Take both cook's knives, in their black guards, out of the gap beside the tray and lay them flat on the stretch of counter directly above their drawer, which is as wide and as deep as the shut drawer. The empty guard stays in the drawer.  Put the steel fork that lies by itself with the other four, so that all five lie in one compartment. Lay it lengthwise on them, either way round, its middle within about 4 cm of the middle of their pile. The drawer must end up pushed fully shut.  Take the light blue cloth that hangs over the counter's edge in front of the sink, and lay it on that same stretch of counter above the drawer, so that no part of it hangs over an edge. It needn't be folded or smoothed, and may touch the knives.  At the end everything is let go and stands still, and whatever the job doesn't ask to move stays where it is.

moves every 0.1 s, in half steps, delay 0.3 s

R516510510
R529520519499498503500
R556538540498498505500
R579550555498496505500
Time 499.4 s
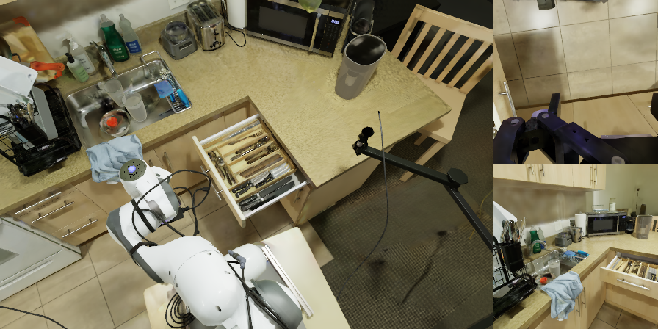C562 R428765340498600499408498461088e503669250

R605566572497494508500
R620578580497494508500
R630586587495492509500
R633590590495492509500
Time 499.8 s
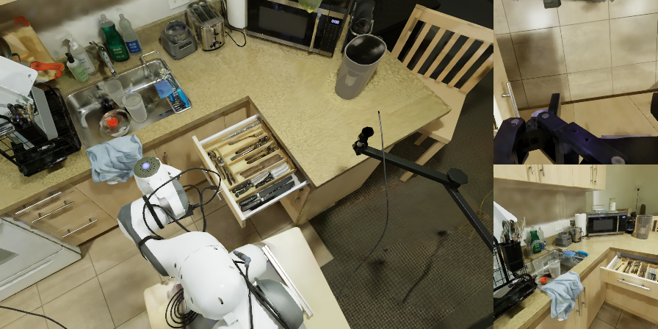C562 R437771346495600498408495460088e503668252

R633590590495492509500
R634592591494492507500
R635594593493492508500
R637594597492490506500
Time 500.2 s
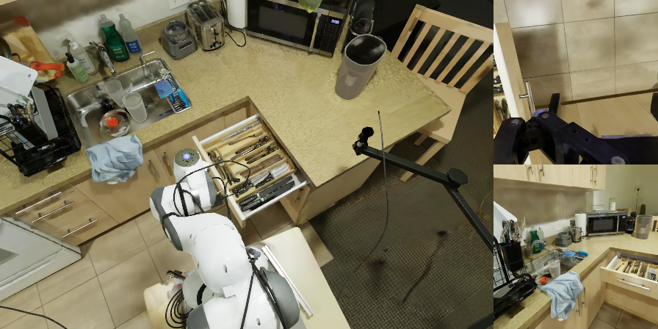C562 R457784358489599496410488458088e499664261

R639594602492490506500
R638596605492492506500
R639598607494492505500
R639600607494492505500
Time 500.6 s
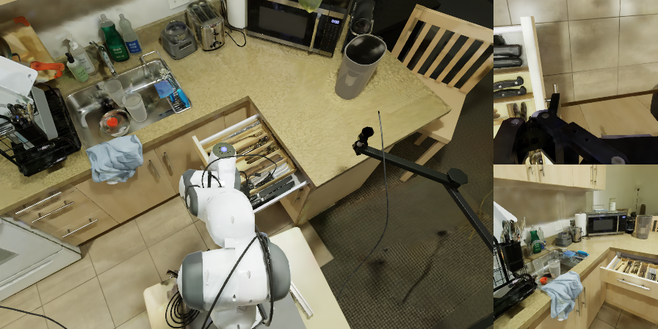C562 R476797369484598493412482455088e495660281

R636612604494490505500
R631622599492490506500
R613632584493492503500
R594636573493494503500
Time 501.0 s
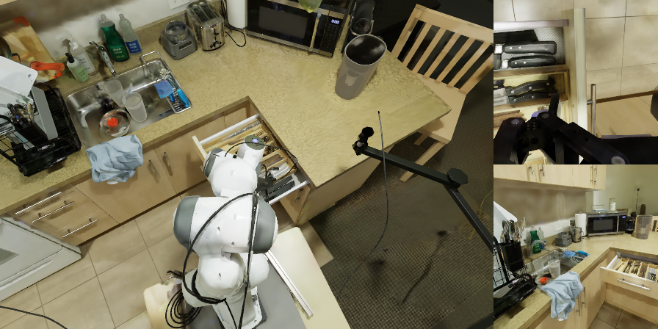C562 R493808381479597491414477454088e490662304

R564626556495494503500
R542612546497496504500
R527584538
R518560533
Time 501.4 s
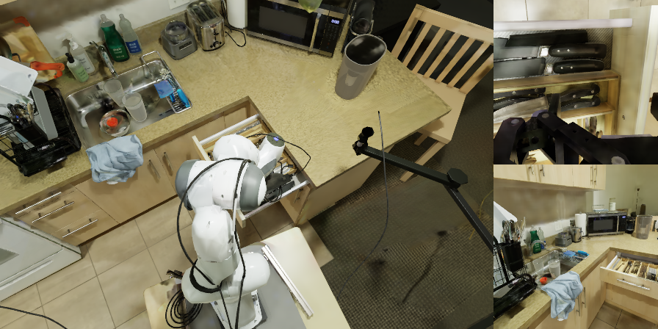C562 R511828391479597487416475452088e486674332

R514538529
R510524526
R508512521
R505506520
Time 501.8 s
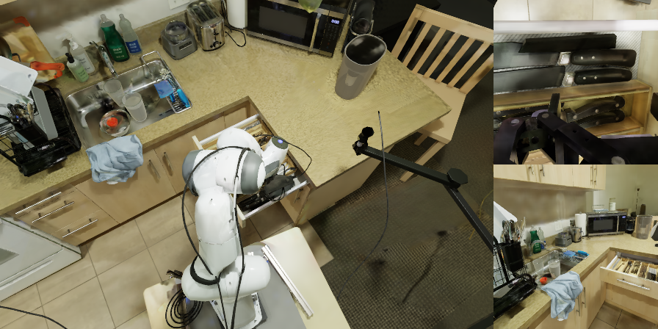C562 R514839393478596485416474452088e487683342

R503502516
R503500516
R502500514
R502502514
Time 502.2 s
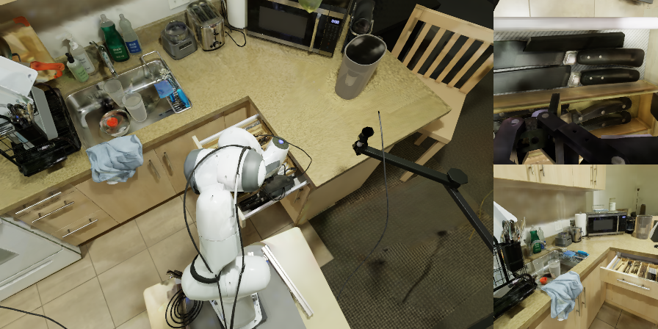C562 R515841394478596485416474452088e487685345

R502502510
R503502505
hold
hold
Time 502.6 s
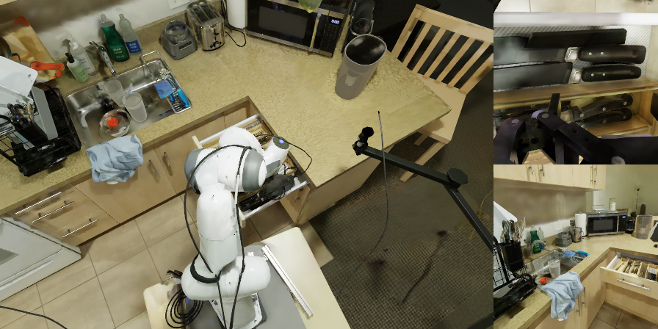C562 R515841396478596486417474452088e488685345

hold
hold
hold
hold
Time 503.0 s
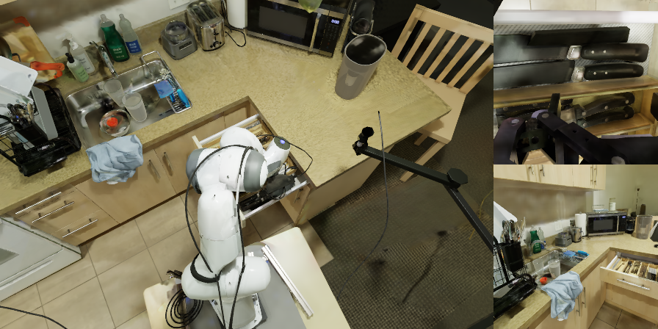C562 R515841396477596487417474451088e489686345

R488502494496500506460
R478506486494500512460
R466510481491500518460
R462510476491498522460
R462508476490498525460
R462508476490500525460
